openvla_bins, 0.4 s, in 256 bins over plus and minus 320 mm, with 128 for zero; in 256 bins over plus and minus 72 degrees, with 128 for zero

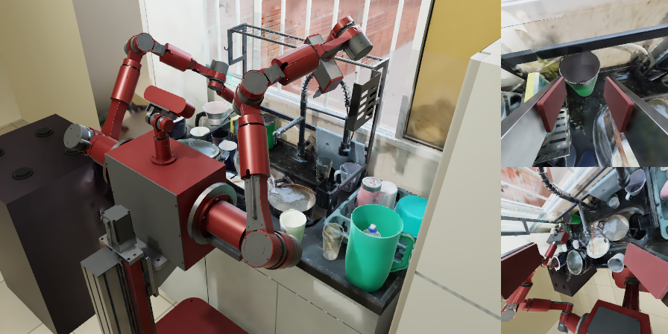R 194 -276 1438, -18 33 93, 42 88 -24, 92. L 20 -237 1937, 54 26 80, 63 50 -59, 43. Camera 1125, 0 -83 -56

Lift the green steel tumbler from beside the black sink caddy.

128 128 128 128 128 128 254 137 132 126 128 132 128 117
